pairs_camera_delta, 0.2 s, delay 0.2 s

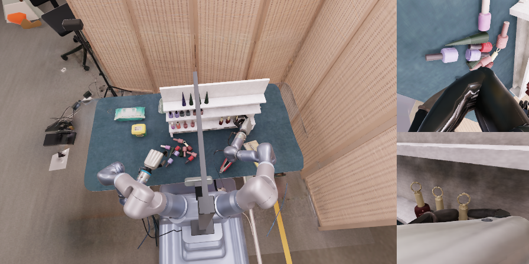R 243 -90 1345, -57 -66 48, 81 -52 26, 12, tips -9 96 109, -30 111 138, -36 77 107, -45 70 82, -59 66 70. L -195 159 1250, 57 10 82, 27 -96 -6, 22, tips -1 92 113, 17 114 144, 21 79 91, 37 76 80, 50 77 62. Camera 1289, 0 -46 -89

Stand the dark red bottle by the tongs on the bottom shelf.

R: position x=+0 y=+2 z=+0 rotation rx=+0.0 ry=+0.1 rz=+0.0 grip=+15 thumb thumb_x=-1 thumb_y=-2 thumb_z=+4 index index_x=+0 index_y=+3 index_z=+1 little little_x=+0 little_y=+0 little_z=+0 | L: position x=-4 y=-10 z=+13 rotation rx=-3.9 ry=-1.9 rz=-8.0 grip=+6 thumb thumb_x=+0 thumb_y=+0 thumb_z=-1 index index_x=+0 index_y=-1 index_z=+0
